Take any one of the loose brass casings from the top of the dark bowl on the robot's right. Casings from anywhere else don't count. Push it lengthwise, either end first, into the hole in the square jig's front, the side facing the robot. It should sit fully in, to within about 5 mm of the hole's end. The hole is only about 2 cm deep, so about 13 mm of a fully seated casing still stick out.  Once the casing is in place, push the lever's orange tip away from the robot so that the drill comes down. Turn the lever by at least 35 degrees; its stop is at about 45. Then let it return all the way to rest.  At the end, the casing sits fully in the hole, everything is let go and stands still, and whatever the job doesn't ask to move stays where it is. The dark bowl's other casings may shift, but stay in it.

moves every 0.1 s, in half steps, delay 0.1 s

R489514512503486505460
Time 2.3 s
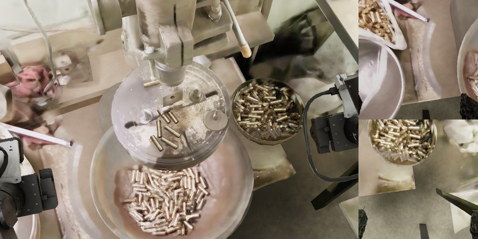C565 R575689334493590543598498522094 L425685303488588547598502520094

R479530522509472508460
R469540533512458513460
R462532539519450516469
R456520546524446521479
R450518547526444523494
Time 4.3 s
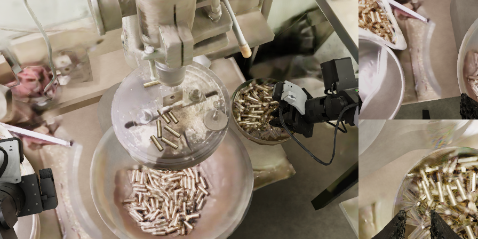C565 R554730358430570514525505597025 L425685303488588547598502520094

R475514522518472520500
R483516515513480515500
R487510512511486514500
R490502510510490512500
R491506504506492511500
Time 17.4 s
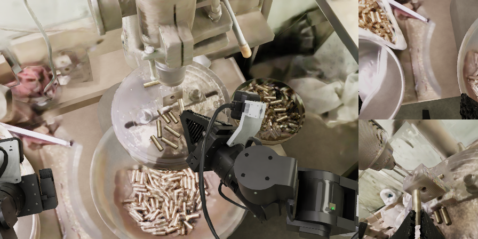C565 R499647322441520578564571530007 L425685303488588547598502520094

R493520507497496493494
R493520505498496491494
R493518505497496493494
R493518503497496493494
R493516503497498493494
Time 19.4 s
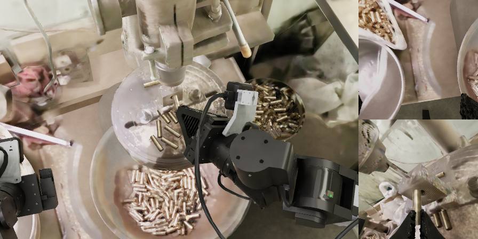C565 R497649324437525574564570531007 L425685303488588547598502520094

R498506502496498497494
R497506504
R497506504
R498504502
R498502502
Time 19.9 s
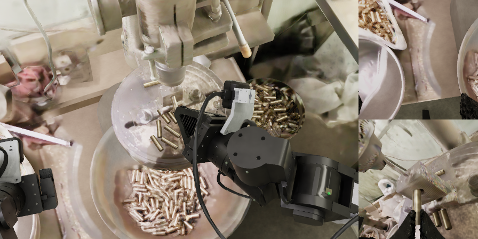C565 R496650325437527572565570531007 L425685303488588547598502520094

R498502502498498500494
R498500502
R496502501496498499494
R494504501494500499494
R495504503494498499494
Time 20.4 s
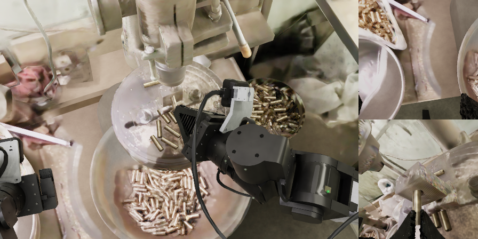C565 R496650325436528572565570530007 L425685303488588547598502520094

R495504503493496496494
R495504503491494496494
R495502503489494496494
R497504504489490494494
R497502504487488493494
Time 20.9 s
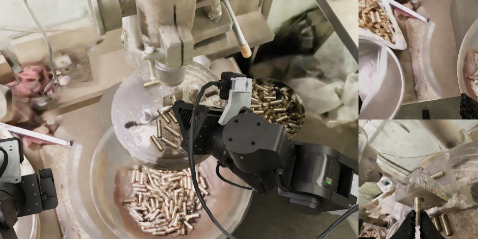C565 R496649327436532570566570528007 L425685303488588547598502520094

R497502504487486493494
R495502503487486493494
R496504501489486494494
R496504499491486496494
R498504500493488496494
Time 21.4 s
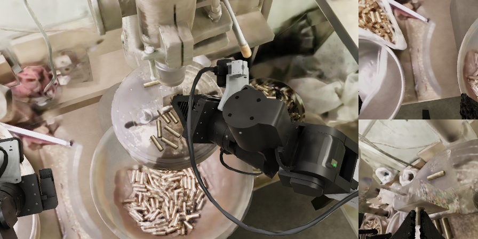C565 R495649329432540562566570527007 L425685303488588547598502520094

R496504499495490497494
R496504501496494497494
R496504501
R496504501
R496506501
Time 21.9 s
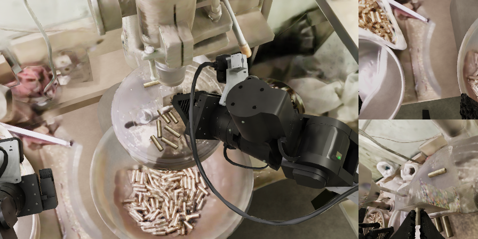C565 R495649329430542558565571527007 L425685303488588547598502520094

R498504502
R497504504
R498504502
R497504504
R498504502
R498504502
R498504502
R498504502
R498504502
R498504502
R498504502
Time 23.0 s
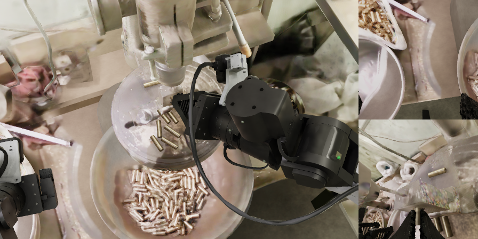C565 R495649329430543558566570527007 L425685303488588547598502520094

R498504500500498498526
R498504500500498498526
R500500498500500500519
R503494495
R515486485
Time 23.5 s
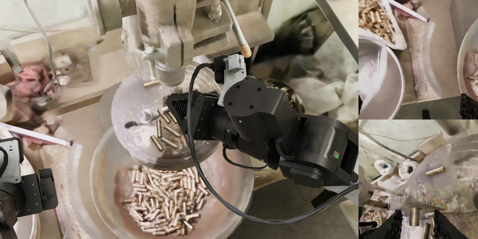C565 R495650329431544557566569528031 L425685303488588547598502520094

R527478475
R543464460
R561448449
R574434447515494507500
R581432453527488507500
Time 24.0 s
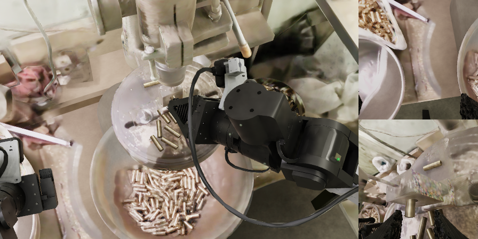C565 R497651326430545556567568528031 L425685303488588547598502520094

R578430465537482509500
R565418472546476515500
R549412477549472518500
R546412485551470518500
R540412494551468518469
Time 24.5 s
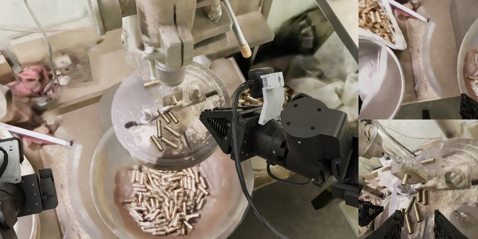C565 R509647322425537555564560547031 L425685303488588547598502520094

R539416498551466518469
R534418503553464519488
R530420502553462519500
R518426489544468517500
R516426483542470516500
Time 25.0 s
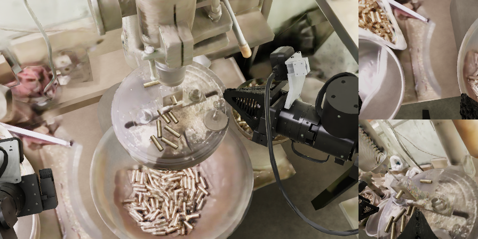C565 R516643329416522550554548569000 L425685303488588547598502520094

R516428479538470516500
R520434482536472515500
R523438484532478514500
R517442475528480514500
R516442473528480512500
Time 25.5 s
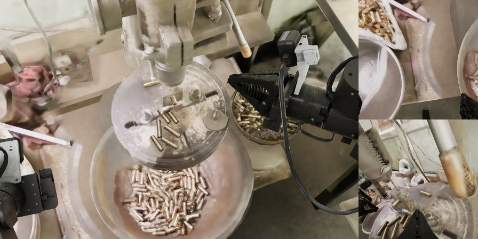C565 R517639333410513542543538582000 L425685303488588547598502520094

R519442477526482511500
R520446482526484511500
R518450483526484511500
R512456480520486510500
R509462477515488509500
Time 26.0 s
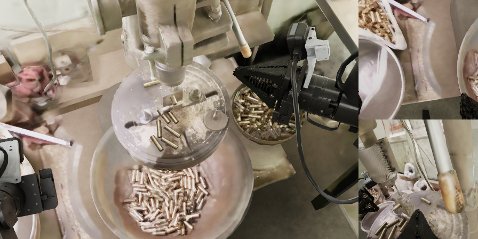C565 R519636335407506536536530588000 L425685303488588547598502520094

R507466475511492506500
R507468477509494506500
R508470479509496506500
R508470481507496505500
R508472481507496505500
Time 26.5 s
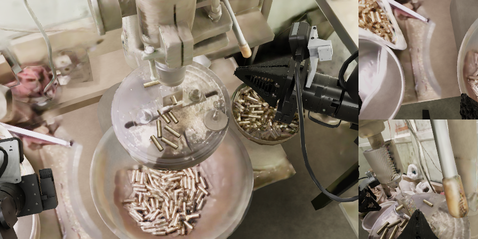C565 R519635334406504533533528590000 L425685303488588547598502520094

R509474484507498505500
R509474485505500505500
R508476489505500505500
R505484493
R503490496
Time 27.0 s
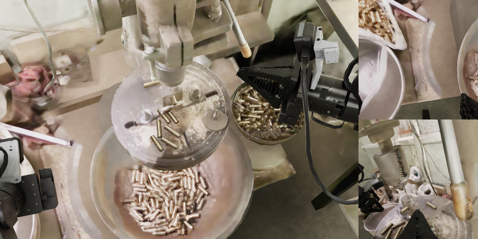C565 R520632332405502532531527591000 L425685303488588547598502520094

R500494498
R500496500
hold
hold
hold
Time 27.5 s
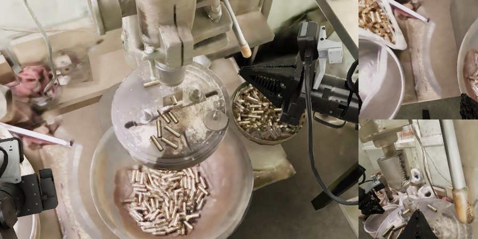C565 R520631332405500532531526591000 L425685303488588547598502520094

hold
R489496524
R479488547
R471492564
R465516573493500495500
R464532577489500492500
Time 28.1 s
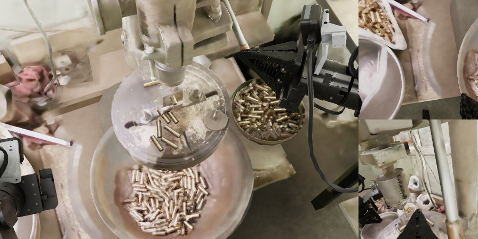C565 R519625336405496532531523592000 L425685303488588547598502520094

R466532577491500494500
R469530575491498494500
R474536580489502494500
R479540586489506492500
R484548582485510491500
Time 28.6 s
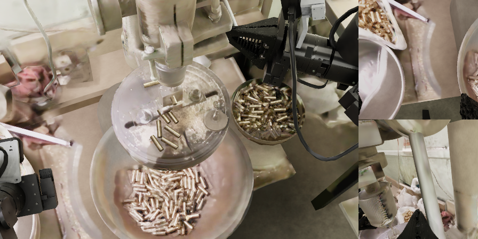C565 R513623344404495526525522595000 L425685303488588547598502520094

R488550579485514491500
R491552578485514491500
R490552580485516491500
R490552582485516491500
R492554582484518491500
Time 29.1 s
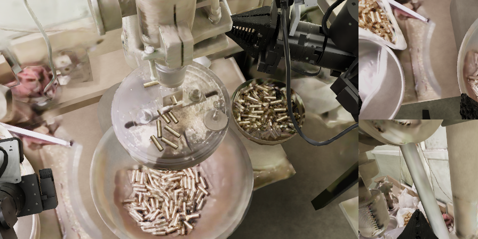C565 R511622347403495523522521595000 L425685303488588547598502520094

R492556584484518491500
R492556584484518491500
R495556578485518491500
R495556575485518491500
R497556569485518491500
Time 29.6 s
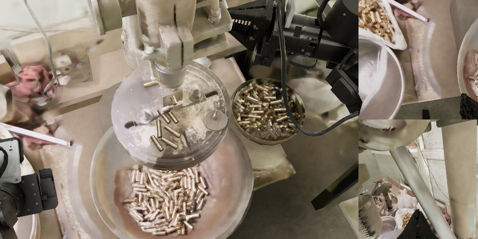C565 R510622350403495523522521595000 L425685303488588547598502520094

R497556569485518491500
R497556569485518491500
R497556569485518491500
R497556567485518491500
R498552561485518493500
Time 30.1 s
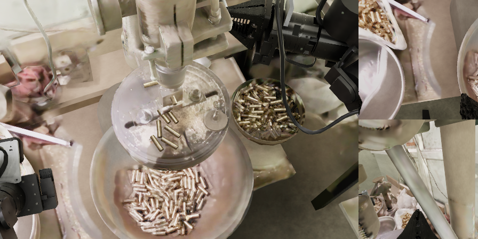C565 R509623352403496524522522595000 L425685303488588547598502520094

R501542547487516493500
R504532533491514494500
R505526525493512496500
R504520521493508496500
R503512515496506497500
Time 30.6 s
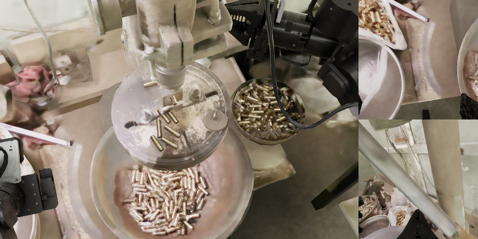C565 R509628357404500529528525593000 L425685303488588547598502520094

R503502507
R502496500
R501492496
R501492496
R501490496
R501492496
R501492496
R501492496
R501492496
R501492496
R507486477
R510482457
R517482434
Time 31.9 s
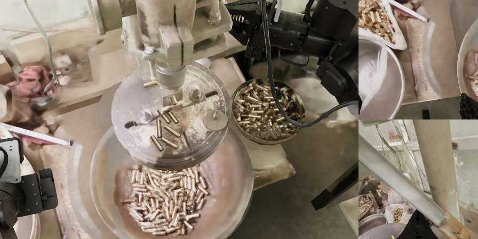C565 R509630359405502532531527591000 L425685303488588547598502520094

R524476411
R528472401505496505500
R528468400507496505500
R528466401509494508500
R525468405509494508500
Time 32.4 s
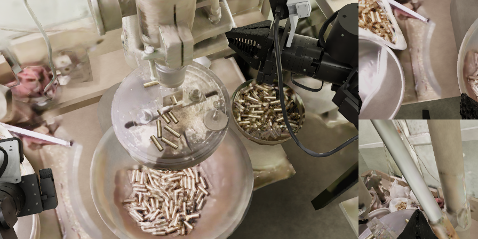C565 R514632348406505534534529590000 L425685303488588547598502520094

R525468403509492506540
R523472405505490505540
R519478412504490503526
R517488424502492500500
R512492431498490500500
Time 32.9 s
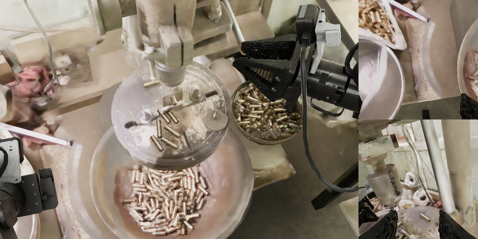C565 R520626336407500537535525590040 L425685303488588547598502520094

R509496434496486497500
R503496431496482497500
R503494425496478497500
R502488419498478500500
R505484415500476500500
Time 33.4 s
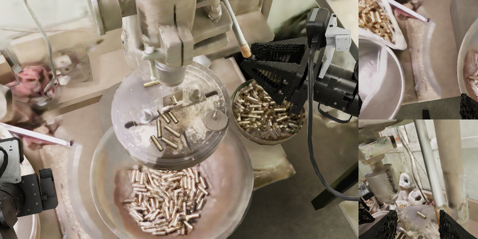C565 R522626335409501542541526588040 L425685303488588547598502520094

R505480415502476500500
R504482419500476500500
R499486424500476500500
R498486428500476500500
R497484430502476502500
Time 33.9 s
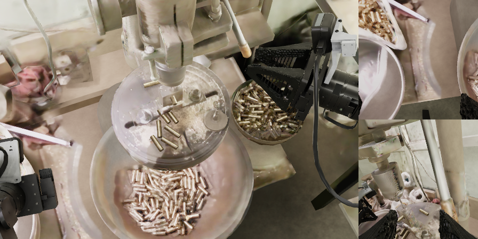C565 R524626333409502542541526587040 L425685303488588547598502520094

R497482430502476502500
R497482430502476502500
R497482430502476502500
R498482436504478503500
R499488453502482502500
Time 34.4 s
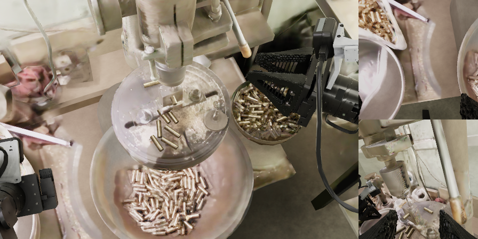C565 R524625329408501540539526588040 L425685303488588547598502520094

R494498470500484500500
R491506486498488498500
R489510494496492497500
R492506500
R493504505
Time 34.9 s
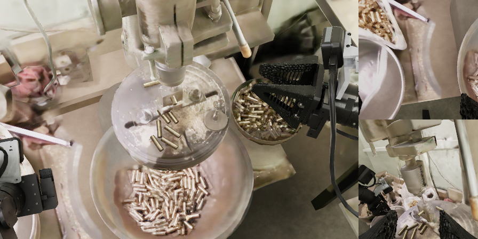C565 R524623324406500533532526591040 L425685303488588547598502520094

R495502507
R496502507
R499498506
R502496502
R502494500
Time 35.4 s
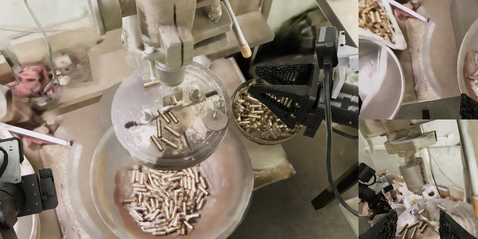C565 R523624324405501532531526591040 L425685303488588547598502520094

R502496500
hold
hold
hold
hold
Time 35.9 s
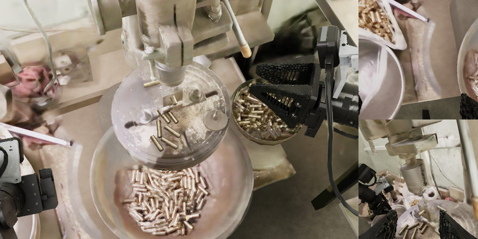C565 R523624324405501532531526591040 L425685303488588547598502520094

hold
hold
hold
hold
hold
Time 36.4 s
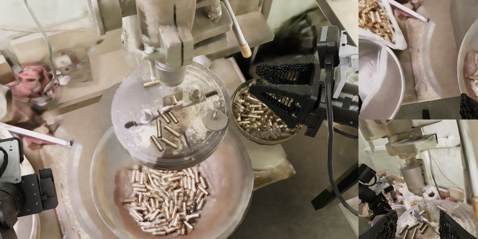C565 R523624324405501532531526591040 L425685303488588547598502520094

hold
hold
hold
hold
hold
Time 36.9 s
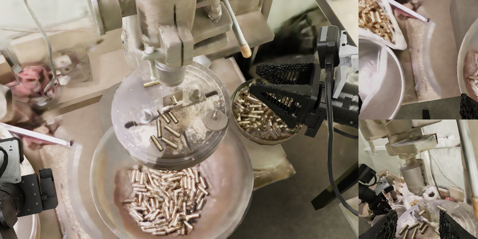C565 R523624324405501532531526591040 L425685303488588547598502520094

done
